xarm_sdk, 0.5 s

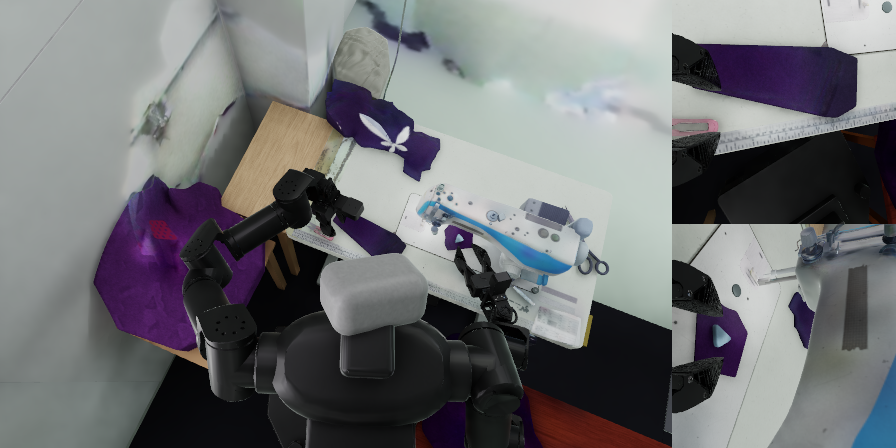R 385 -359 42, 91 22 -34, 23 -97 0, 42. L 423 49 75, -16 -27 -95, -86 50 0, 42. Camera -27 57 1345, 34 0 -94, 4 -100 2
right.set_servo_cartesian([384.8, -358.8, 41.7, 179.7, -70.0, 13.7])
right.set_gripper_position(386)
left.set_servo_cartesian([423.1, 48.5, 74.6, 179.9, -18.1, -120.2])
left.set_gripper_position(385)

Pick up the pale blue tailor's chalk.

right.set_servo_cartesian([405.5, -353.1, 28.7, 180.1, -69.9, 15.4])
right.set_gripper_position(379)
left.set_gripper_position(389)
